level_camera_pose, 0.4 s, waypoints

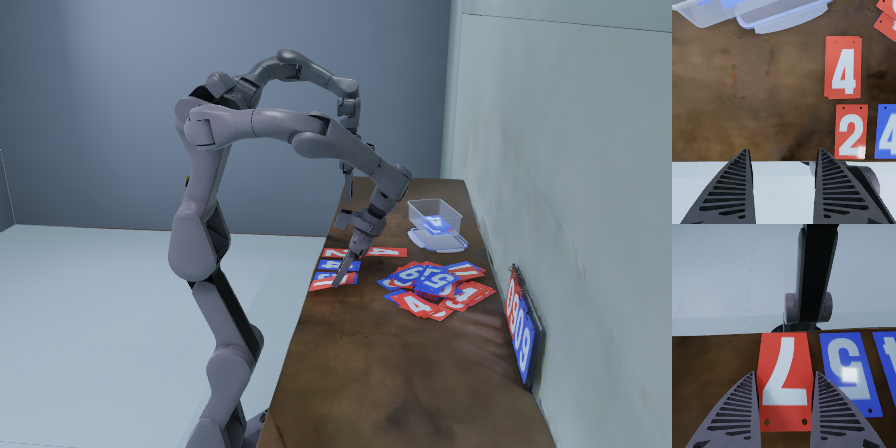R 6 774 1646, -46 89 6, 15 0 99, 75. L 49 669 2129, 0 100 0, -11 0 -99, 86. Camera 830, 0 34 94, 100 0 0
R502693661454589506515500599075 L512667782500600500489500401086

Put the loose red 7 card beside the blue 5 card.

R501695662454589505511500599072 L512667782500600499489499401087
